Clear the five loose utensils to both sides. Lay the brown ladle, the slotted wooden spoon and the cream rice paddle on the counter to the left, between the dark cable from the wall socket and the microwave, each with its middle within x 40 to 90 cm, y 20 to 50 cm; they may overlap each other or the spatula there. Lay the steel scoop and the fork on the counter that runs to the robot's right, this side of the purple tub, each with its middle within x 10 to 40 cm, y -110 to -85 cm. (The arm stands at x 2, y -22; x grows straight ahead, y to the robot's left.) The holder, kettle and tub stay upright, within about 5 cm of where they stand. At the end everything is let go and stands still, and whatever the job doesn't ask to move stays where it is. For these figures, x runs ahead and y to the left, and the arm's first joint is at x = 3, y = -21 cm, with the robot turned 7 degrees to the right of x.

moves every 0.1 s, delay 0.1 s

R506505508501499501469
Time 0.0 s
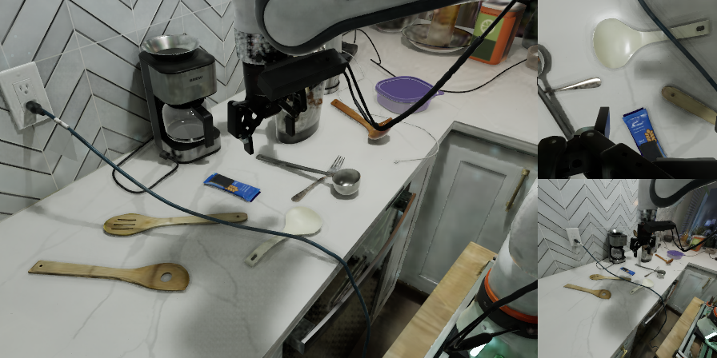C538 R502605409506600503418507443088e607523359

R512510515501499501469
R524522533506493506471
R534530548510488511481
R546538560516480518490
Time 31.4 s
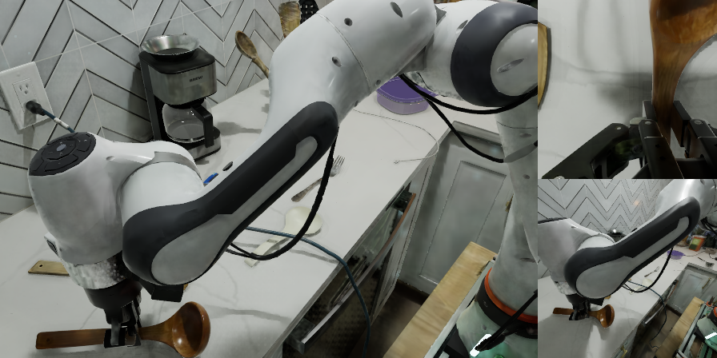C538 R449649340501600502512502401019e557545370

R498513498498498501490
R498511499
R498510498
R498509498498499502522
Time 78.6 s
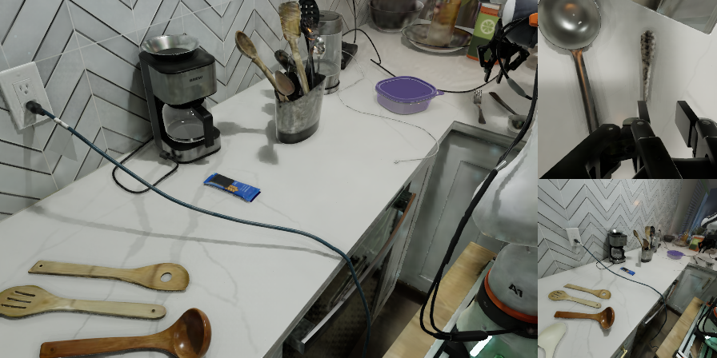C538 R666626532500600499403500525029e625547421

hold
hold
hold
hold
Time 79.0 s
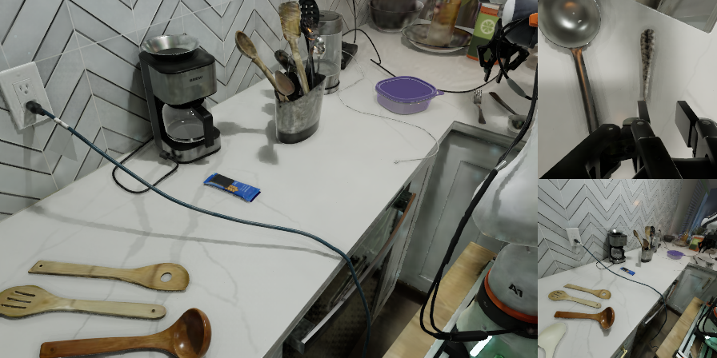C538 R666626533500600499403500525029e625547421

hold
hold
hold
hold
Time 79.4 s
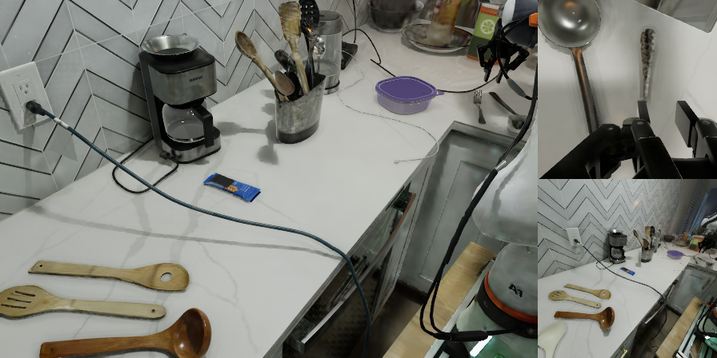C538 R666626533500600499403500525029e625547421

hold
hold
hold
hold
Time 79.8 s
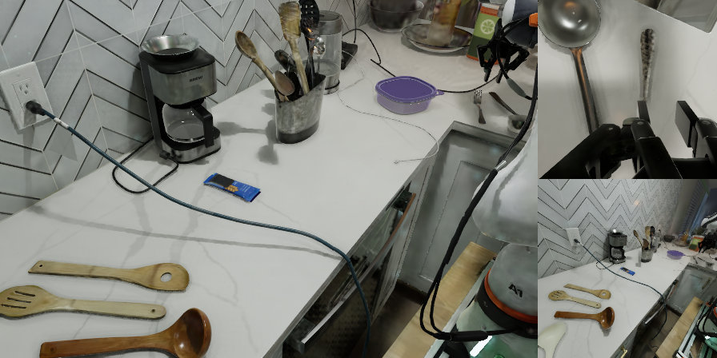C538 R666626533500600499403500525029e625547421

done
